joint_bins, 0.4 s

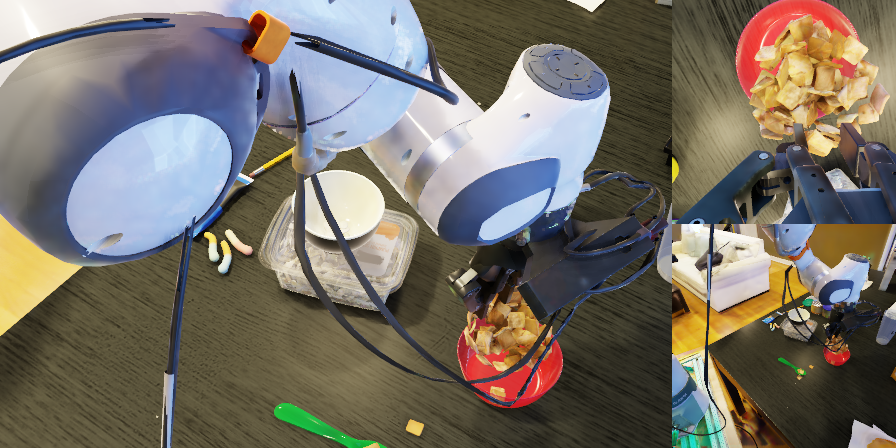R joints -15 28 10 -115 4 146 -92, 619 -38 130, 7 11 -99, -99 12 -6, 30. Camera 107 -359 862, 46 52 -73, 75 -66 0

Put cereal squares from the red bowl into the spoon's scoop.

139 145 119 134 119 137 136 0
